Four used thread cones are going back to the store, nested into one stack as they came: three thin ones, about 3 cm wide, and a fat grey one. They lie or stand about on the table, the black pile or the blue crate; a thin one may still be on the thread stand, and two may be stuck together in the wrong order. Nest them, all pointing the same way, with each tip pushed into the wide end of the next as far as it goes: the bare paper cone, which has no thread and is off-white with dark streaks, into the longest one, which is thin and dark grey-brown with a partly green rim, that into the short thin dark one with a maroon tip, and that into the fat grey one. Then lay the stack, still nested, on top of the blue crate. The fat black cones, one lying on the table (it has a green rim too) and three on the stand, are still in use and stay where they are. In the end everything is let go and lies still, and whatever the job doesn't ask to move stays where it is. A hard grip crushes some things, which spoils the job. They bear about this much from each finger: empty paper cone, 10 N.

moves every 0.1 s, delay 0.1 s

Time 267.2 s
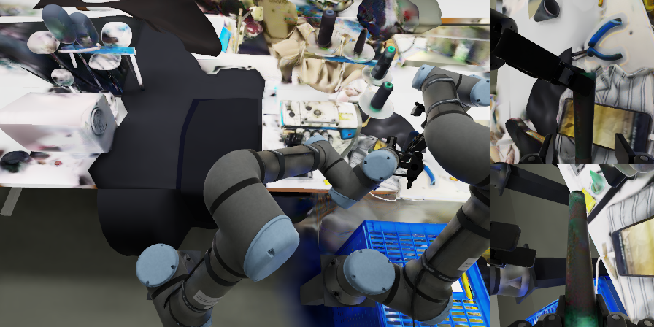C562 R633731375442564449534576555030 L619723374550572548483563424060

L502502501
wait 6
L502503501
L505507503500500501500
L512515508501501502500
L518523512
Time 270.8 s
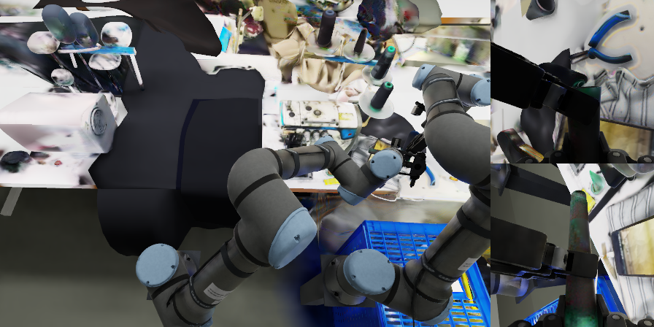C562 R633730375442564449534576556031 L628734381549572549480564425027

R528481519498514494521 L499504500
R537481521497523489506
R546487518496535484500
R553495514495546479500
R561504508494553476500
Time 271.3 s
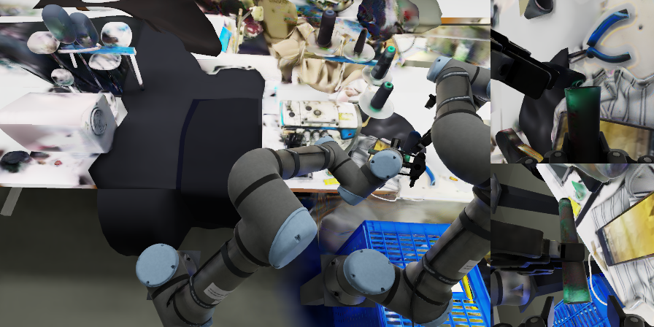C562 R642725380439567457549574546053 L628735380549573548480563425027

R566510502494558473500
R572515496493561473500
R576518493493562472500
R580518490493562472500
R583517488494562472500
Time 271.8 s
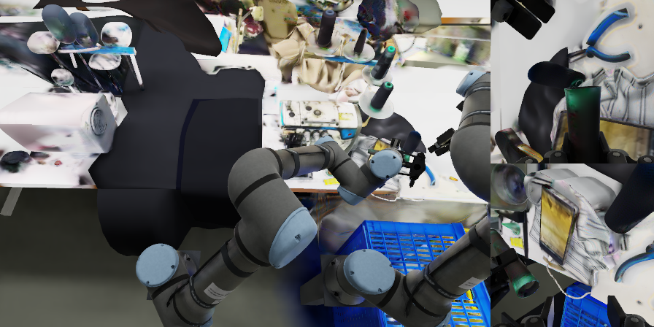C562 R664729380445583490584554495053 L628735381549573548480563425027

R585514488494562472500
R586512487494562472500
R585509488494563472500
R584507489494563471500
R580506491494563471500
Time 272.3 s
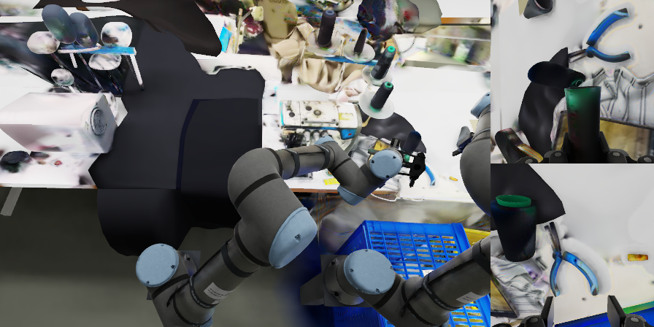C562 R687733376470595509577530444053 L628735381549573548480563425027

R575506492494563471500
R567510494494562471500
R559515495494562472500
R547522497495555475500
R538528498496548478500
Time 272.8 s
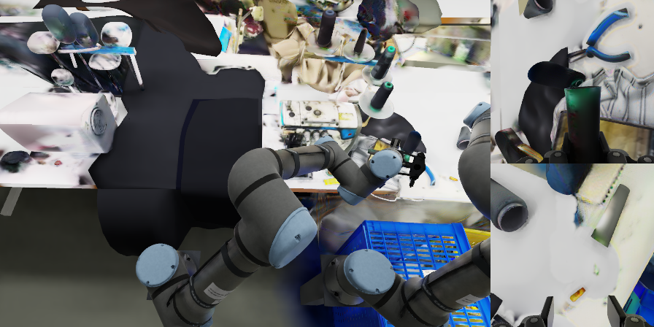C562 R709736373506599508532506405053 L628735381549573548480563425027

R527529498497535484500
R519528499498523489500
R511521499499514493500
R506514499499507496500
R503509499500504498500
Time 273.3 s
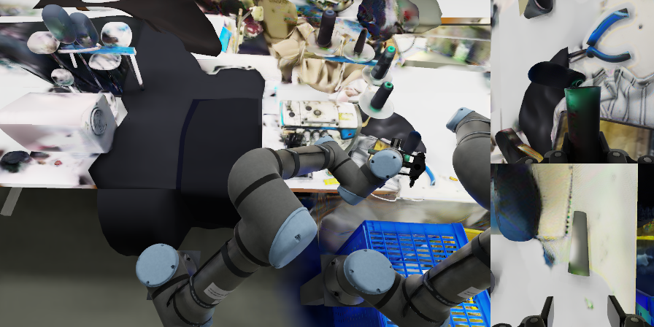C562 R717743372524597500498500400053 L628735381549573548480563425027

R501505500
R501504500
R500503500
R500502500
hold
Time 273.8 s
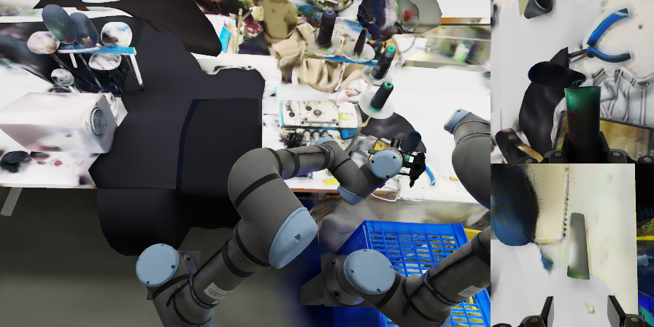C562 R718744372525597499495500400053 L628735381549573548480563425027

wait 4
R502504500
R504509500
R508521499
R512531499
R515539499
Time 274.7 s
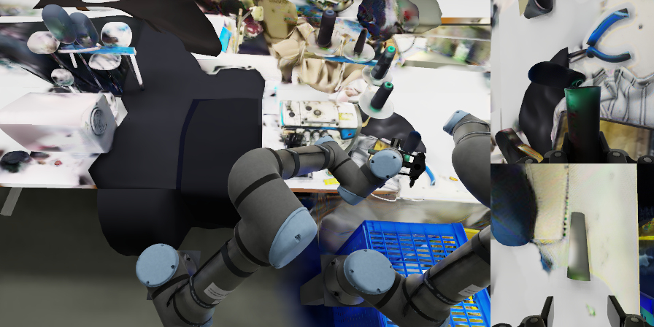C562 R719747372525597499495500400053 L628735381549573548480563425027

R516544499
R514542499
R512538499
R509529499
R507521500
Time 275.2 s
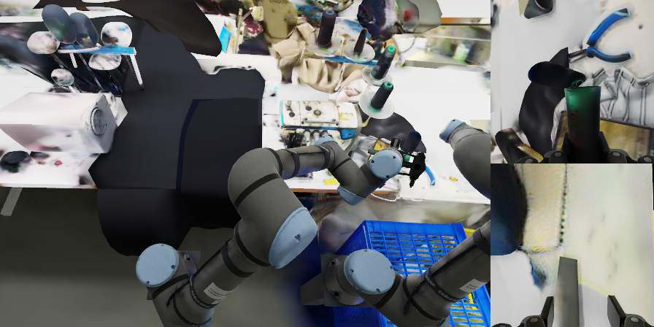C562 R723759372525597499495500400053 L628735381549573548480563425027

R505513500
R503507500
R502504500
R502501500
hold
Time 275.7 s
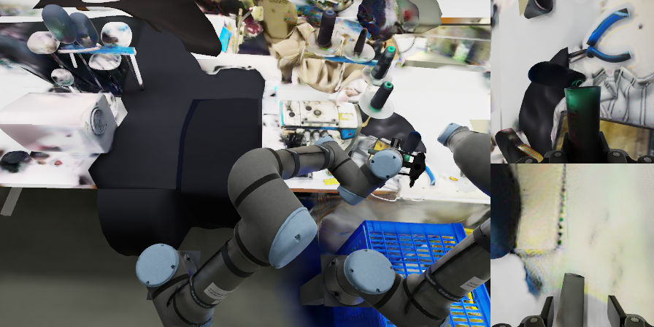C562 R724763372525597499495500400053 L628735381549573548480563425027

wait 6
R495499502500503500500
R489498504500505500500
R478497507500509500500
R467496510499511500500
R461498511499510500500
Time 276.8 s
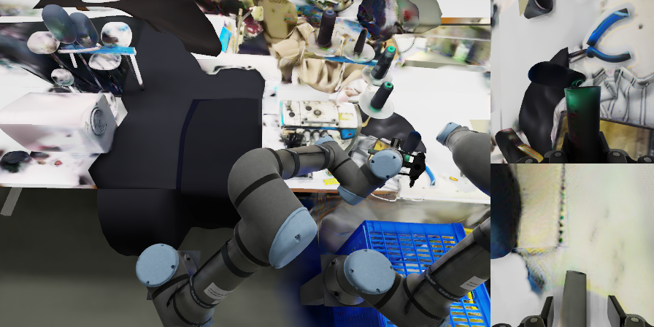C562 R722763373525597498491500400053 L628735381549573548480563425027

R458500510500508500500
R463501508500505500500
R469502506500503500500
R479501504
R487501502
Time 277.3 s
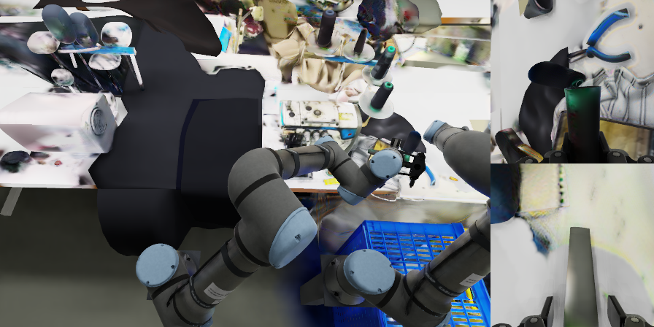C562 R711763376525597496484500401053 L628735381549573548480563425027

R493500501
R496500501
R498499500
hold
hold
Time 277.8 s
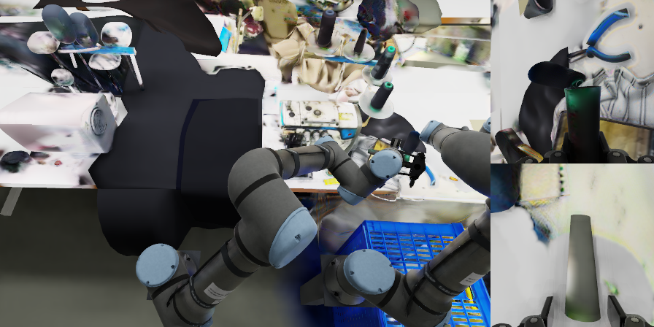C562 R709763376525597496483500401053 L628735381549573548480563425027

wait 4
R500502500
R500502499
R500503499500500500478
R500503499500500500478
R501503499500500500478
R501503499
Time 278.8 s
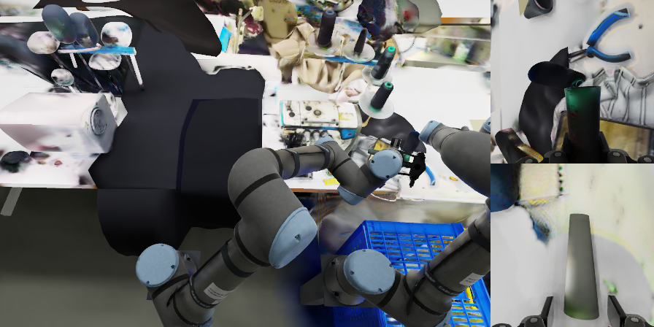C562 R709763376525597496483500401048 L628735381549573548480563425027

R501503499500500500489
R501503499
R500503499
R500503499
R500502499
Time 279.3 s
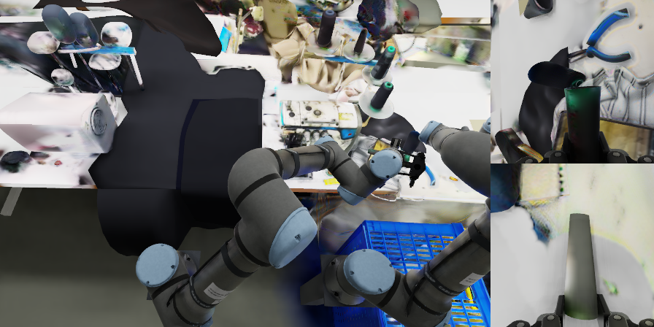C562 R709763376525597496483501401032 L628735381549573548480563425027

R500502499
R500502499
R500502499
R500502499
R500502499
R500502499
R500502499
R500502499
R500502499
R500502499
R500502499
R500502499
R500502499499500501507
R500502499499500501507
R500502499
R500502499
R500501501500500500495
R501500501500500500492
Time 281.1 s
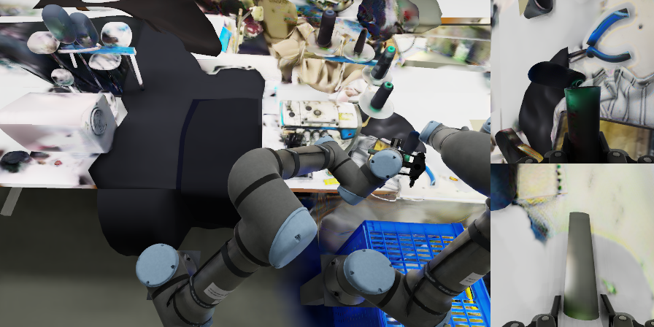C562 R709764376524597495483500401039 L628735381549573548480563425027

R501500501500500500492
R501500501500500500492
R500496500
R500492500
R500481499
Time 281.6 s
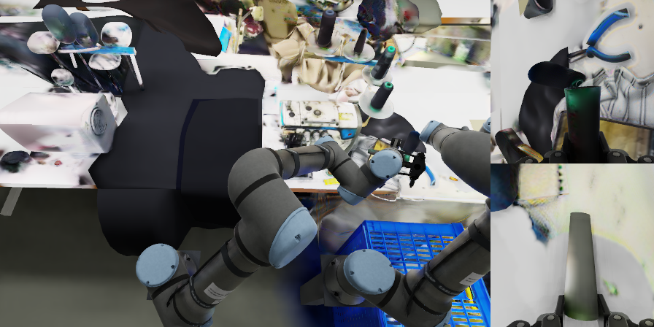C562 R709764376524597495483499401032 L628735381549573548480563425027

R500470500
R499460500501495502500
R499454500502490505500
R496456500503478512500
R494459499503467518500
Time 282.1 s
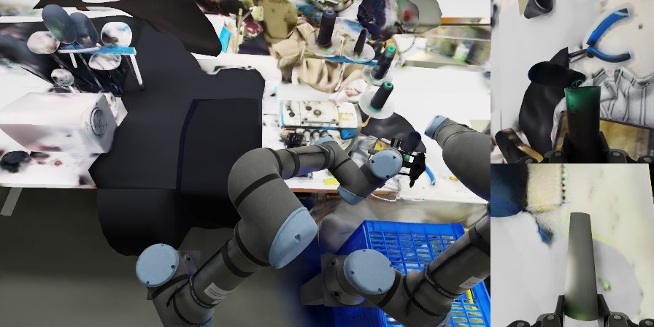C562 R709756376522597496487499401032 L628735381549573548480563425027

R490467498504455524500
R487472497505447528500
R482477495506442531500
R479481493506439533500
R474483489506438534500
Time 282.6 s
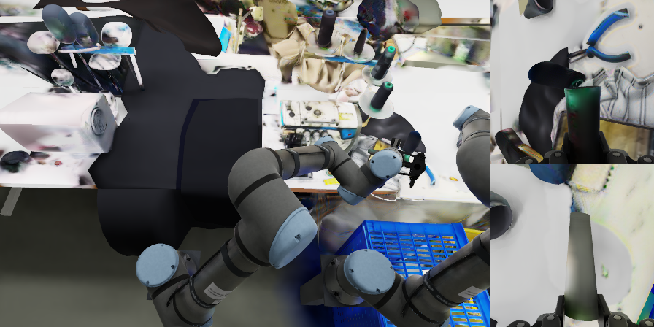C562 R706746376497600505532506405032 L628735381549573548480563425027

R470482487507438535500
R466480484507437535500
R463478482507437536500
R460475480506437536500
R457473478506437536500
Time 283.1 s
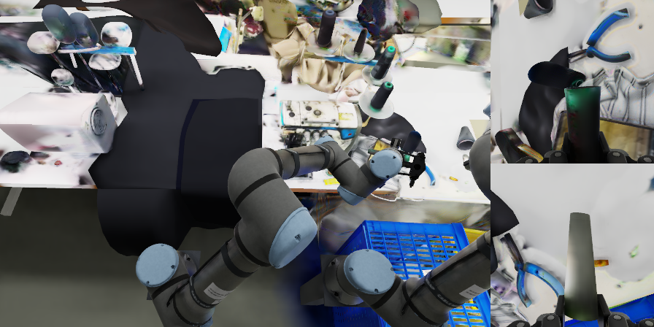C562 R696741372460592497577532444032 L628735381549573548480563425027

R455470477506437536500
R452468477506436536500
R452468479506436536500
R452468480505436536500
R453473485505438534500
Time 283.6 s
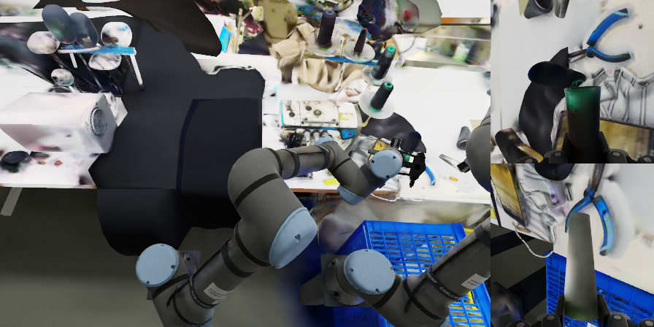C562 R682733366440574468577563502032 L628735381549573548480563425027

R454477489505440533500
R456484495504450528500
R458490500503458523500
R465495503502472516500
R470499503501482510500
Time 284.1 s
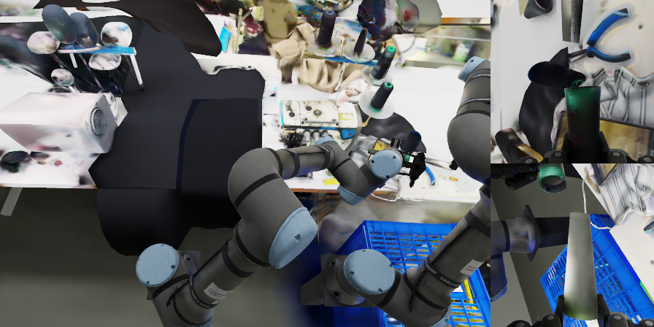C562 R667726364448558437538582543032 L628735381549573548480563425027

R480499503500490506500
R487499502500495503500
R493499501500497501500
R496499500
R498499499
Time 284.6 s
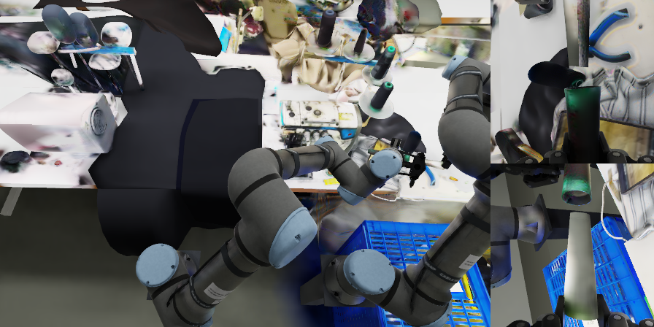C562 R663726365451555433530583546032 L628735381549573548480563425027

hold
hold
hold
hold
hold
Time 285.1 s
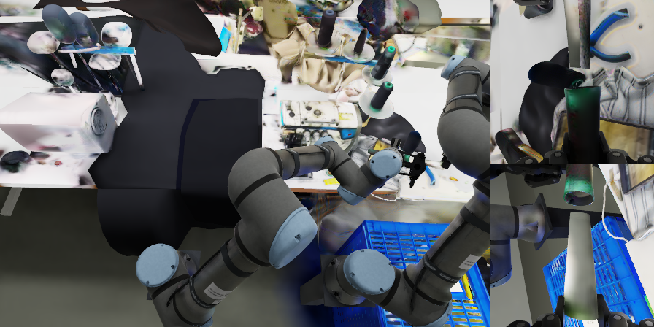C562 R662726364451556433530583547032 L628735381549573548480563425027

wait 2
R496499500500501499500
R492499500499502498500
R482500503499502497500
R473502507499502497500
R467504510
R463505512
R466506511
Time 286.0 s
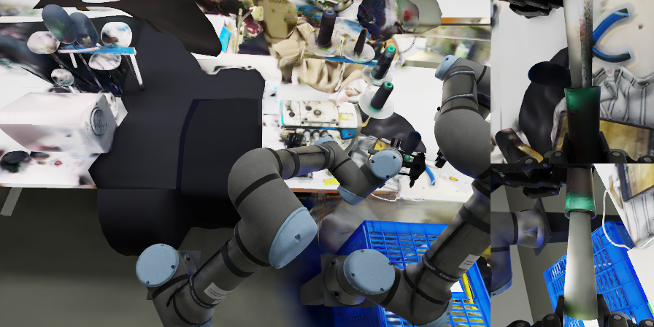C562 R657726366452556433533583546032 L628735381549573548480563425027

R470505510
R477504508
R482503506
R488502504
R491501503
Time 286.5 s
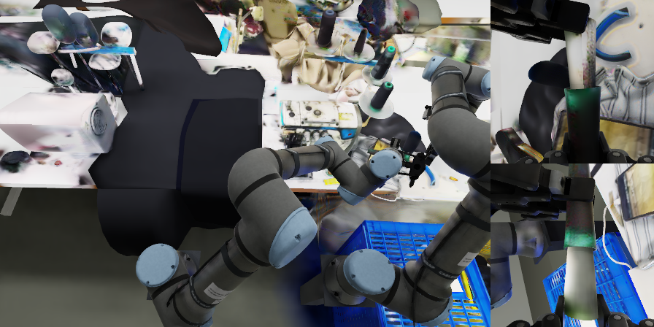C562 R649728369452556433534583545032 L628735381549573549480563425027

R493501503 L502499498
R495501502 L502498497
R495501502 L502498497
R496500502 L503498497
R496500502 L503498497
R496500502 L503498497
R496500502 L503498497
R497500502 L503498497
R497500502 L503498497
R497500502 L503498497
R497500502 L503498497
R497500502 L503498497
R497500502 L503498497
R497500502 L503498497
R498500502 L503498497
R498500502 L503498497
R498500502 L503498497
R498500502 L503498497
R498500502 L503498497
R498500502 L503498497
R499498504500501501522 L503498497
